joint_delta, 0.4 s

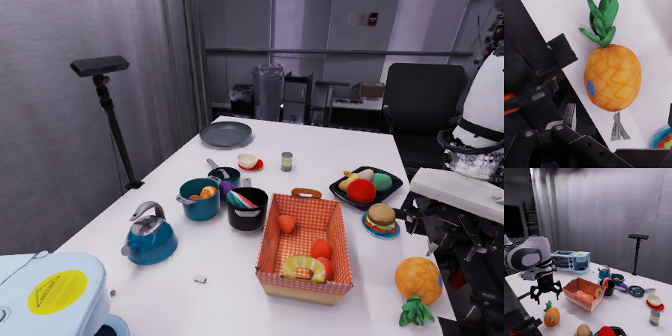R joints 11 -12 0 -172 -1 160 129, 299 63 146, -3 0 -100, 89 -45 -2, 88. Camera 518 512 525, 27 -81 -51, -95 -32 0

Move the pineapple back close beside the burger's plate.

R504723496580485596516500
